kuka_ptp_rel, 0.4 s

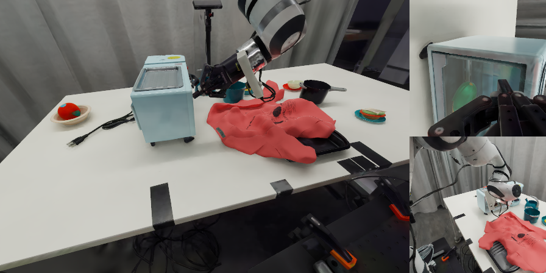R joints -8 25 14 -117 79 129 -44, 619 222 170, 21 84 -50, 11 49 86, 0. Camera 138 385 399, 73 -28 -62, -39 -92 -4

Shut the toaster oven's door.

PTP_REL {A1 -2.37, A2 -5.56, A3 -1.31, A4 -2.80, A5 -3.03, A6 -3.31, A7 2.80}
GRIP(40.0)
